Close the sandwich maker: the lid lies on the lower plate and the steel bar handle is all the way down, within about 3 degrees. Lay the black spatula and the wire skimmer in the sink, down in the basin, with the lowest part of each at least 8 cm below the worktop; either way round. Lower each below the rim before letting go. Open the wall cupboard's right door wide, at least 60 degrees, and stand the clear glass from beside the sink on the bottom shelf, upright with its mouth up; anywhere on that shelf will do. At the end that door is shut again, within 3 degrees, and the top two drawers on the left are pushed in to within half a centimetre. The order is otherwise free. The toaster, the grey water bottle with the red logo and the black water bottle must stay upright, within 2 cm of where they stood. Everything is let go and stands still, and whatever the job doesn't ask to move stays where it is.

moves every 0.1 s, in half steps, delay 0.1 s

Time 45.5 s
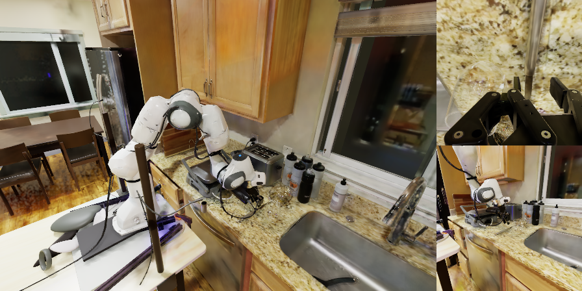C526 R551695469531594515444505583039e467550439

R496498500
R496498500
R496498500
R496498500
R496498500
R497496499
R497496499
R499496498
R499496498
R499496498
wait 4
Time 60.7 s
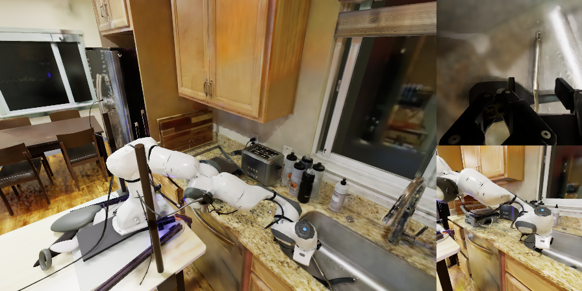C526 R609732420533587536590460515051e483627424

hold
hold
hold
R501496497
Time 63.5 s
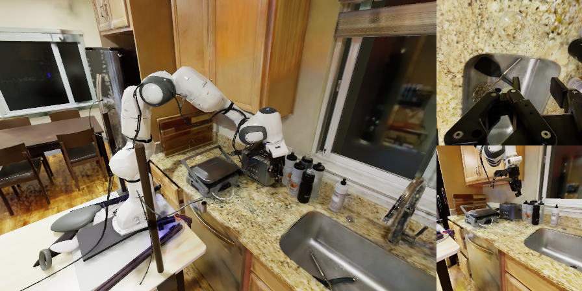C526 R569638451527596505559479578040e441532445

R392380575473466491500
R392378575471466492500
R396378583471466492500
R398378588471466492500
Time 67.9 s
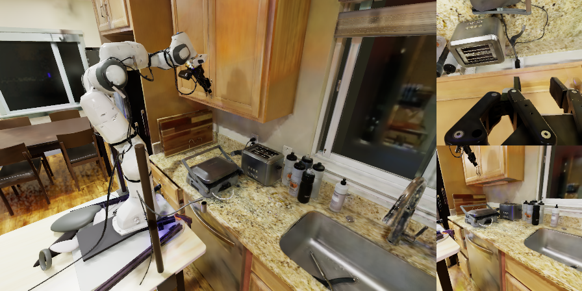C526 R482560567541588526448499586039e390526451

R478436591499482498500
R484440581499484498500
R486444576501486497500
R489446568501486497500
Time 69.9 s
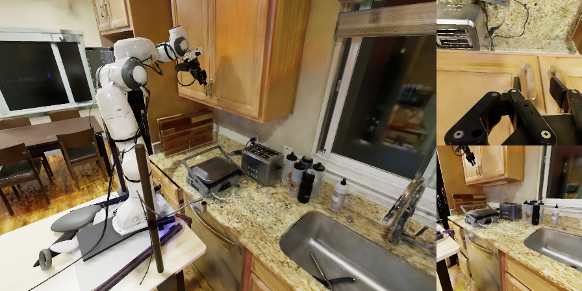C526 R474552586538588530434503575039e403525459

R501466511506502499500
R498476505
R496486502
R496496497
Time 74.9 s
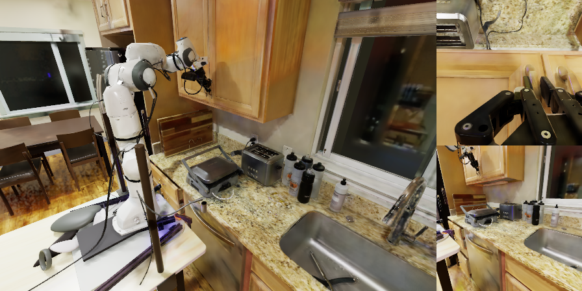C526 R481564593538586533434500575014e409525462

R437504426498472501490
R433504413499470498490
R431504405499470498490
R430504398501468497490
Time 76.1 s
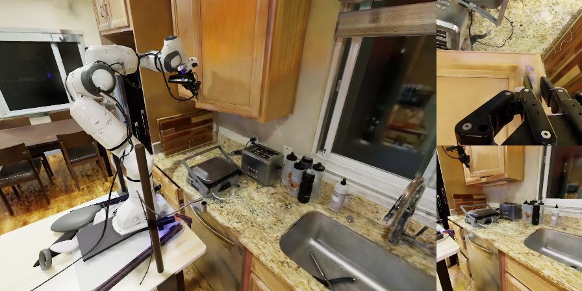C526 R462565565524587544412501548014e383528436

R467502407501474502490
R470502403501472502490
R473502400501472502490
R474502393501468502490
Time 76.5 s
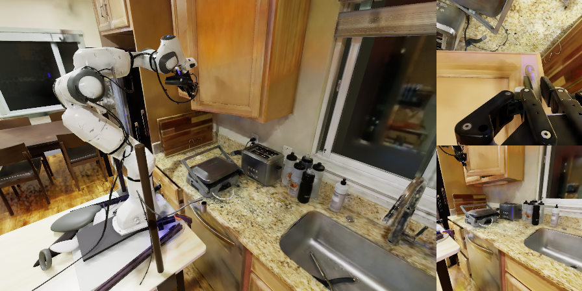C526 R458565553519587546407501536014e378531426

R480502410501474502490
R485502405503472501490
R488500403503472501490
R488500394503470501490
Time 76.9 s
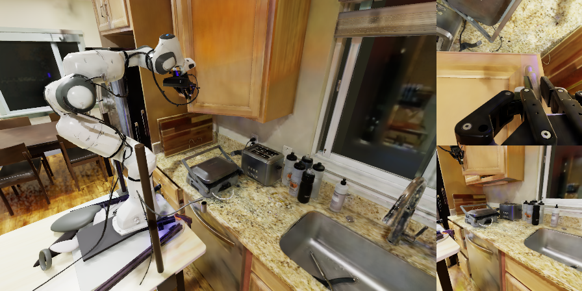C526 R455565540513587547403501525014e375536416

R493500412503474501490
R496500411504474500490
R500500409504472500490
R502500401503470501490
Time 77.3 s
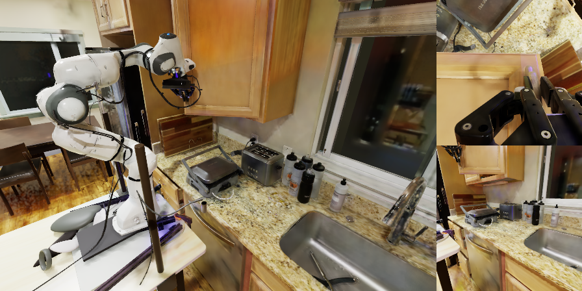C526 R453565528507587548401500513014e373541408

R504500418503474501490
R508500416502474499490
R511498414504472498490
R515498403504470498490
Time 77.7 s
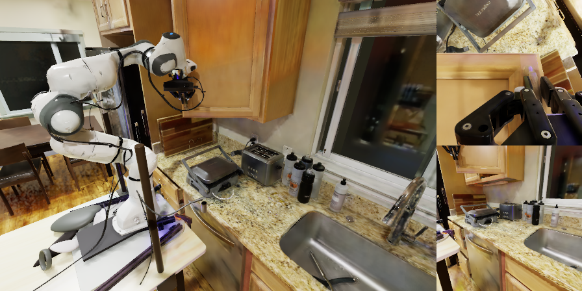C526 R454565516500587549400499501014e373545402

R514498420504474498490
R518498420504474498490
R520498423501474497490
R521498425501472497490
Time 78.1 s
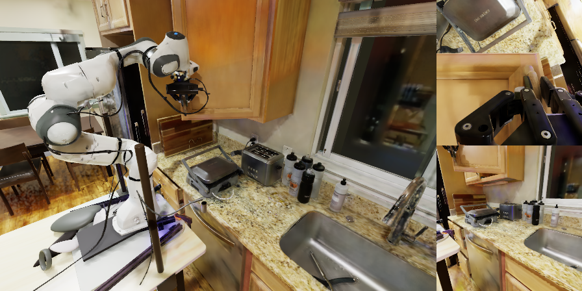C526 R455565504494587550401499490014e374548397

R522498431499474498490
R518496446499478498490
R515496457499482498490
R514496464499484498490
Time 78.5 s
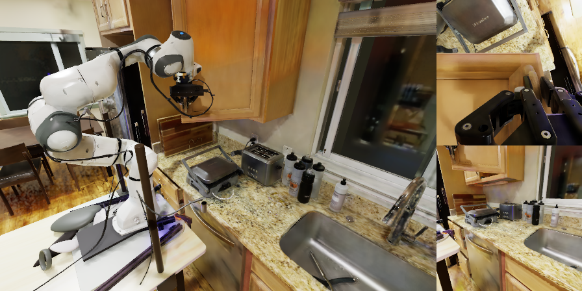C526 R458565494490587549402499480014e375550394

R514496469499486498490
R513496471499486498490
R512496474499486498490
R512496474499486498490
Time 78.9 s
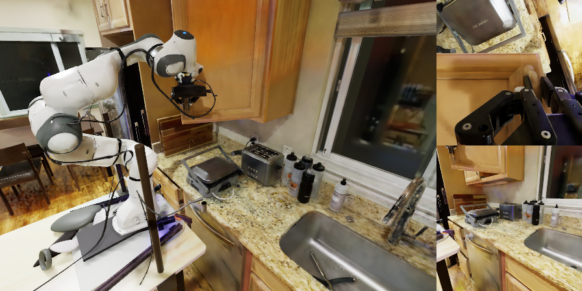C526 R459565490488587548403500476014e377550393

R513496476500486500490
R511496477500488500490
R508496485500490500490
R506496490500492500490
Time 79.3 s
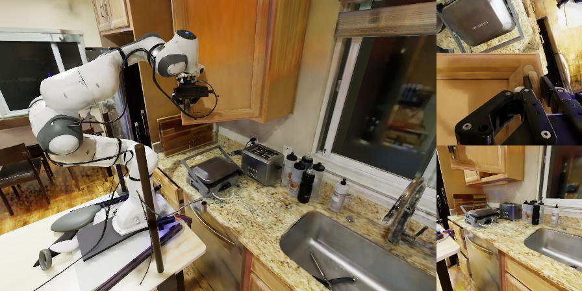C526 R460565487486587548404500473014e378550392

R504496494500492500490
R504496494500492500490
R504496494500492500490
R505496496500492500490
R502496499500494500490
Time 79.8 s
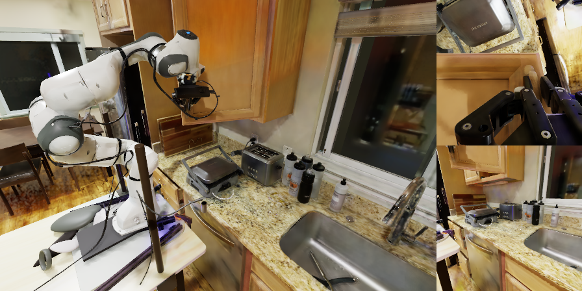C526 R461565486486587548404500472014e378550392

R500496504
R499496507
R499496507
R500496504
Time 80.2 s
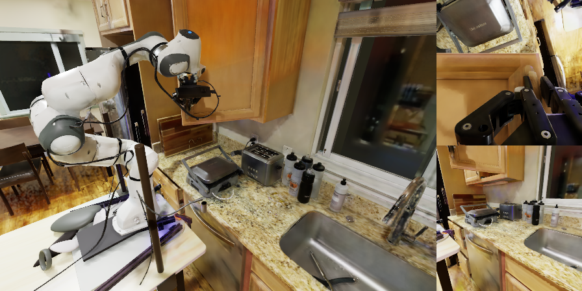C526 R461565486485587547405499470014e379550392

R500496504
R500496504
R500496504
R501496502502502499521
R502498499500502500521
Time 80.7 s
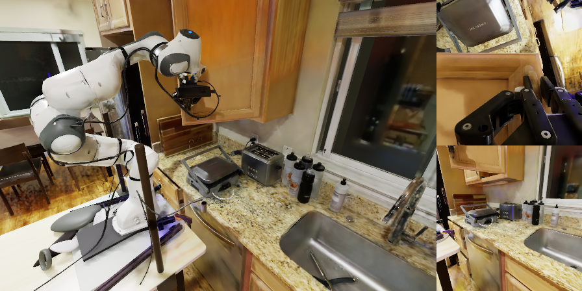C526 R461565486484587547405499469014e380550392

R504490494500502500521
R504482489500502500514
R505464478500502500506
R504448467
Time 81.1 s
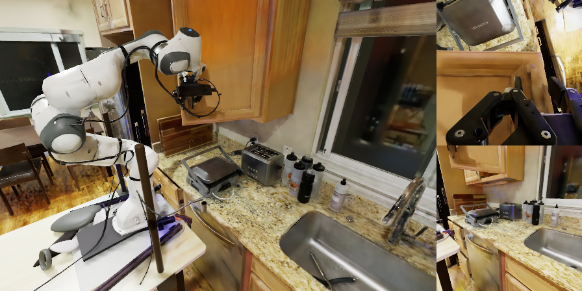C526 R462563486486587547405501470036e380549393

R505428451
R507414441
R530442443497516504500
R553478449497532504500
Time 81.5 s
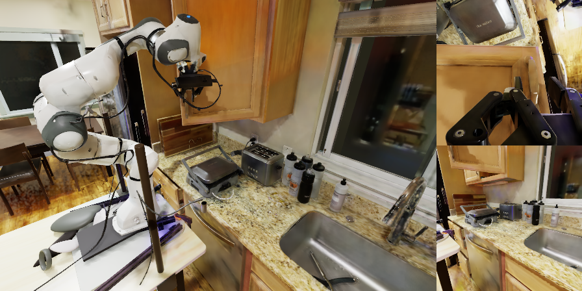C526 R464553481487586549404503471035e381548394

R570512457495548504500
R578530459495556503500
R582534462496562502500
R582540462497564499500
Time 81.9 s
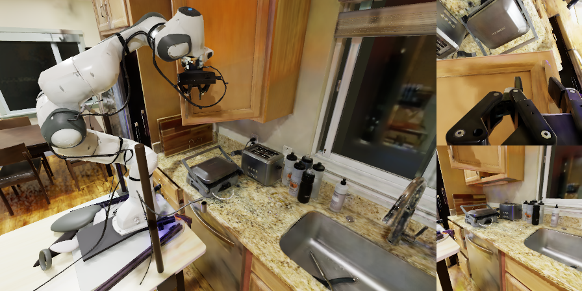C526 R474551475496586550401502488035e380546396

R579542461498564501500
R579544461499566498500
R577542462499566498500
R575542463499566498500
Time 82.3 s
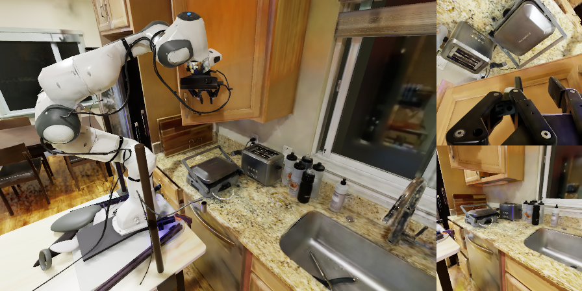C526 R487554471512586549402504517035e376544401

R574542466497564499500
R574542466497564499500
R574542466497566499500
R575542463499566498500
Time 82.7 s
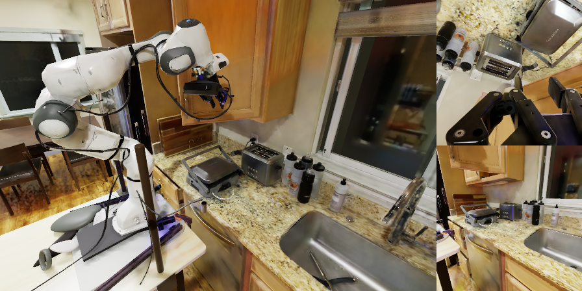C526 R500558466527585545410505544035e373542407

R573544462499566498500
R571546463499566498500
R566548463499566498500
R565550464499566498500
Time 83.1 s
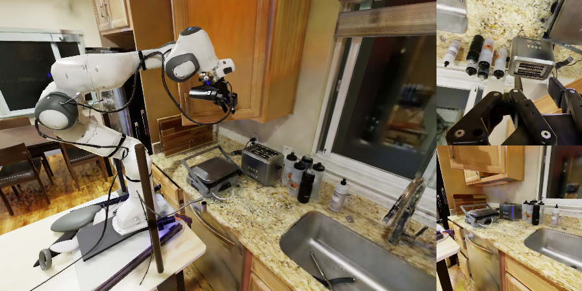C526 R512563462540585535427506568035e373538414

R561552461499564498500
R560554459499564498500
R559560457498564496500
R561564457500564496500
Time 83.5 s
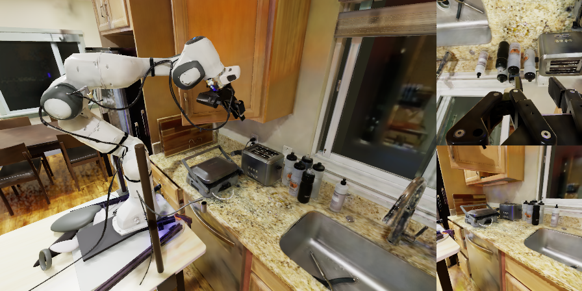C526 R523568457549584523449506586035e374534423

R543554465498548496500
R540560464500544496500
R541562462499544494500
R541564460498544492500
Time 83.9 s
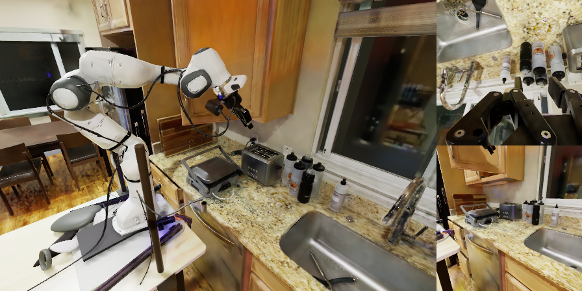C526 R532576453554583511470507595035e379530431

R540574458498544492500
R538582459498544492500
R536582460498544492500
R532586462500544491500
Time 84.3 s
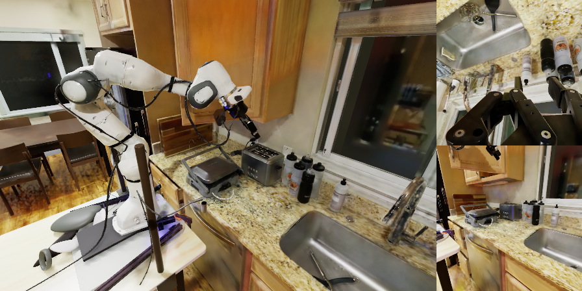C526 R540586448558581499488509599035e385527437

R532588464499546489500
R529584468499544489500
R527588473500544491500
R527588478502544490500
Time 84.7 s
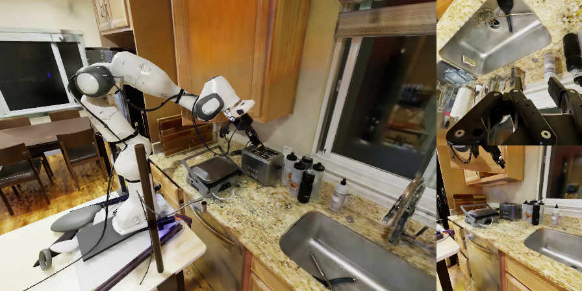C526 R546598444560579486508511599035e394525445

R526582480502542490500
R528584489504536489500
R530584494505530491500
R535586498506526490500
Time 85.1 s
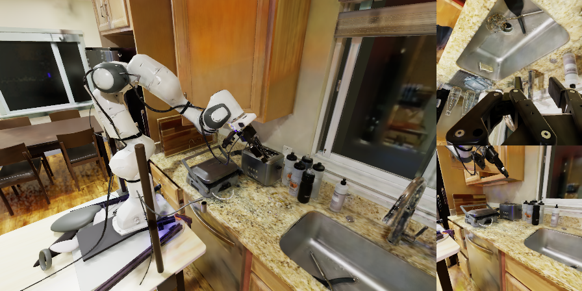C526 R551611442559577476525511596035e405524450

R526560498507520492500
R527560505507514492500
R528562511509510491500
R530574516509508491500
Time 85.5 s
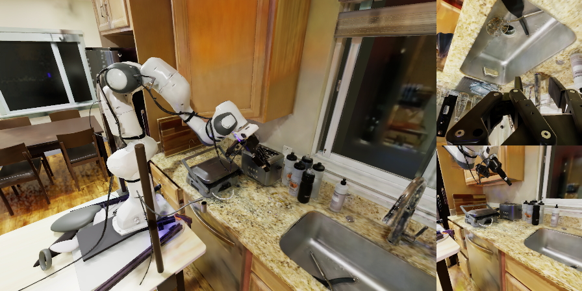C526 R555623443559576473533509594035e416524450

R525566514510506493500
R526570521511506495500
R527570527513506494500
R528574535512506492500
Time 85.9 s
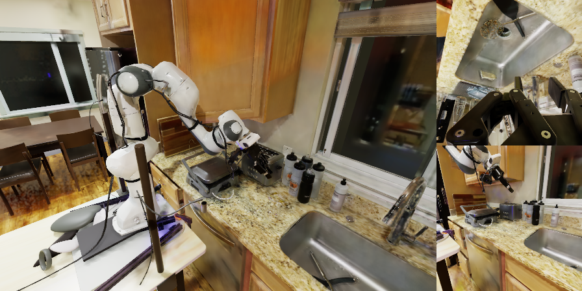C526 R559633446560576474534505594035e426526447

R524562531510504493500
R525564532510504493500
R528566533510506493500
R528572540510506493500
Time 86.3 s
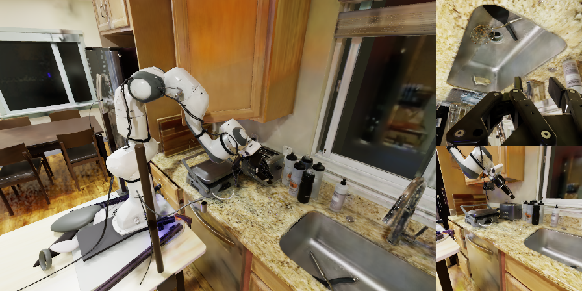C526 R563644451561576478533500594035e437529443

R524560531508506494500
R527562531508506494500
R528564531507508492500
R529568532507508492500
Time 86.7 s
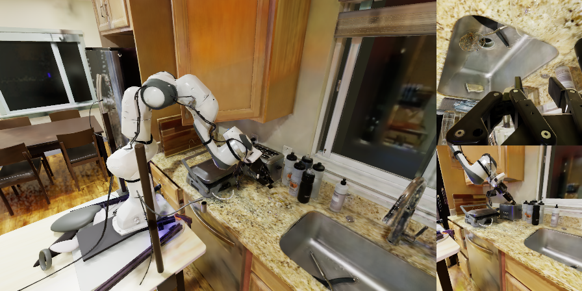C526 R566655457562576481533496594035e447534441

R525558528505508493500
R524552526505506493500
R524542522505506493500
R520534519505506493500
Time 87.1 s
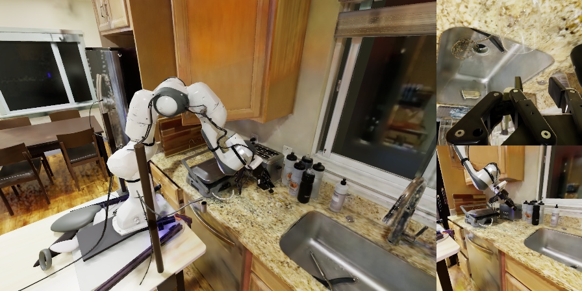C526 R569666462563576483534493594035e455540440

R518528514505506493500
R514520511503506492500
R512514510503506492500
R509508509501506493500
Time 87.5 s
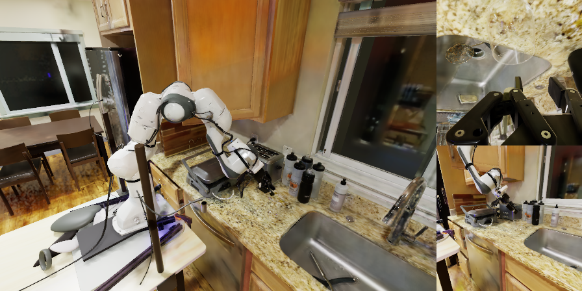C526 R571672464563576484535490593035e461544439

R508504507501504493500
R507504505501504493500
R504504505504504494500
R504500503502506495500
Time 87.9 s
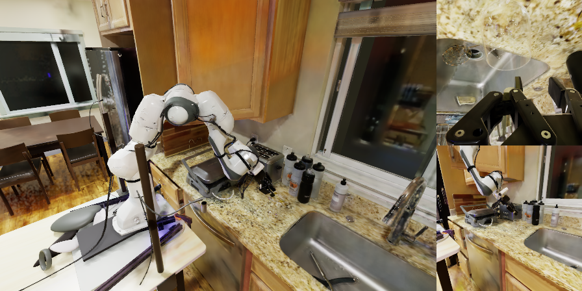C526 R573675466564576485534490593035e463546439

R503496501502506495500
R502490499501506493500
R499486498501506493500
R498486496499504494500
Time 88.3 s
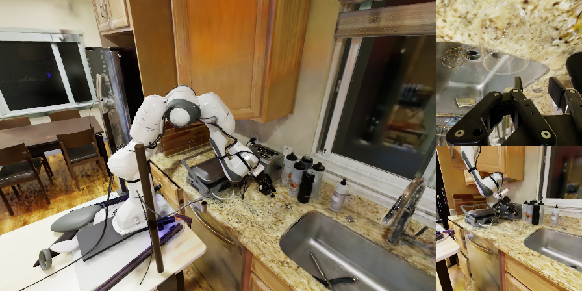C526 R573676467564576485535489593035e464548439

R498484496500504496500
R496486497
R496486495
R496488495
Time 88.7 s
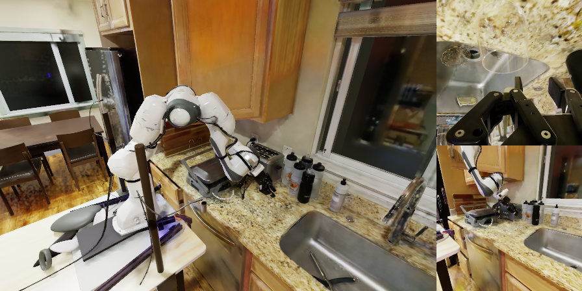C526 R574676467565575485536488593035e464548439

R493490495
R491494495
R491498495
R492500497
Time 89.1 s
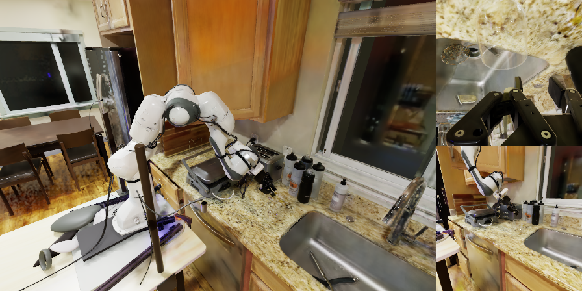C526 R574674467565574484536488592035e464547440

R495500498
R496502497
hold
hold
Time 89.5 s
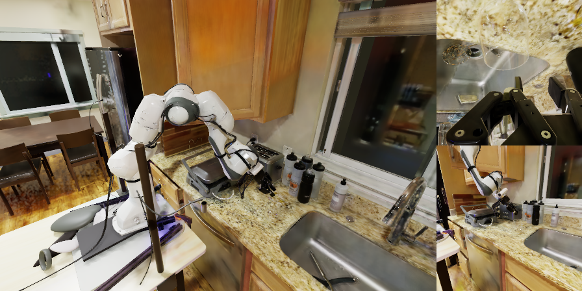C526 R573674466565574484536488593035e463546440

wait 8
R509530500
R515560499
R520578499
R525588501
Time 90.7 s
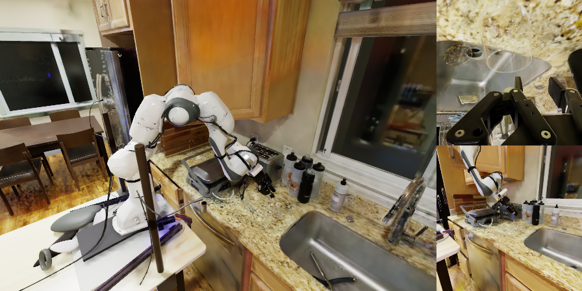C526 R573677465565574484536489592035e464548439

R529584504
R529568504
R527554505
R523538506
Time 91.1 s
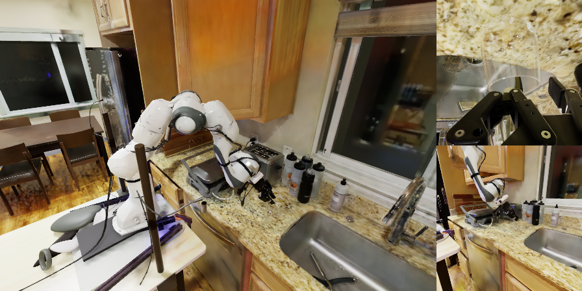C526 R574687465564575484537489592035e470554438

R521528505
R517520507
R514514506
R512512505499500498464
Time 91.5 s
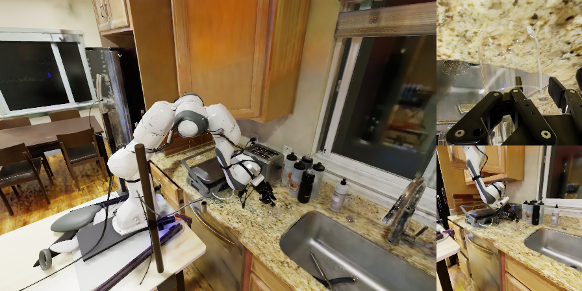C526 R575689465564575484537488592035e472556437

R512512505499500498464
R512512505499498498467
R510512506499498498475
R506510504500500500484
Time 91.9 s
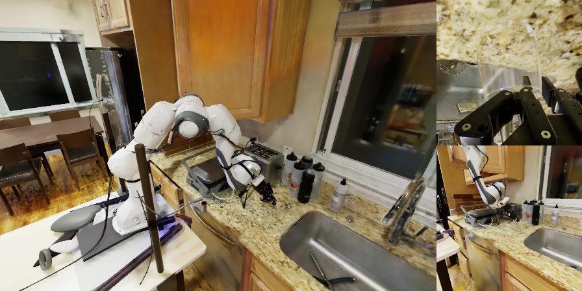C526 R576690465565574484536488592012e472557437

R503510501500500500491
R499510498500500500491
R496510495501500502491
R496510495
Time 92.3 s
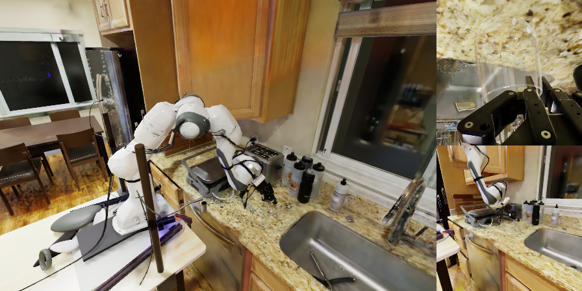C526 R577690466566573484536488593009e473557438

R494510496
R494510496
R494510496
R490482494
R488454493
R487426491
R484398490
R485356492
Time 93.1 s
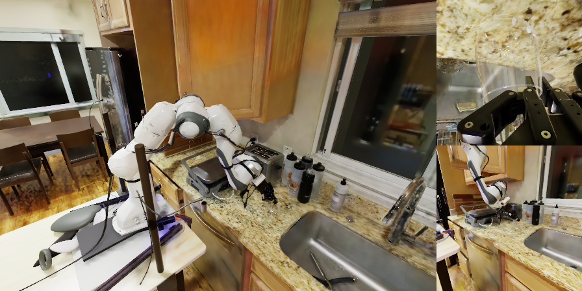C526 R578688466566574484537487592009e471556438

R483328493
R479356490
R475352490
R473350491
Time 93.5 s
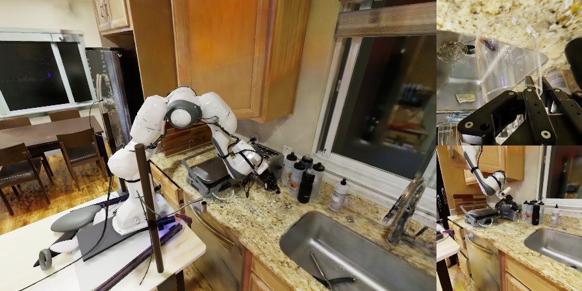C526 R579670467566574485537486592009e464547440

R476336492
R479320493
R476360492
R473406491496496500491
